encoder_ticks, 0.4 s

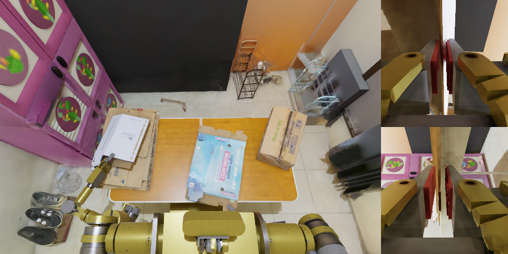R joints -131 61 -152 74 -154 -71 55, 135 -168 0, 80 60 -4, -3 -2 -100, 10. L joints -90 -90 23 -98 -82 92 -7, 426 566 118, 91 -39 -15, 14 -6 99, 6. Camera 54 49 1323, 43 2 -90, 0 -100 -2
559,2746,320,2886,300,1237,2676,10,1029,1021,2307,932,1119,3092,1966,6

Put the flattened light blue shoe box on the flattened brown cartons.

557,2743,320,2891,300,1237,2674,0,1029,1021,2305,931,1116,3093,1965,0
